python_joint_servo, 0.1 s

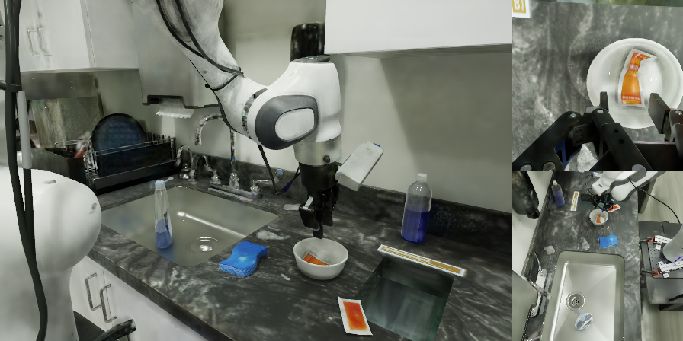R joints 15 -3 -39 -142 7 152 -117, 482 -206 110, 22 -2 -97, -97 6 -23, 44. Camera -113 -431 422, 80 53 -28, 55 -84 -1
arm.servo_j([0.262, -0.045, -0.686, -2.478, 0.121, 2.654, -2.048])
arm.gripper.move(0.044)

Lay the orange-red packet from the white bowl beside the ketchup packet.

arm.servo_j([0.268, 0.016, -0.683, -2.429, 0.140, 2.593, -2.056])
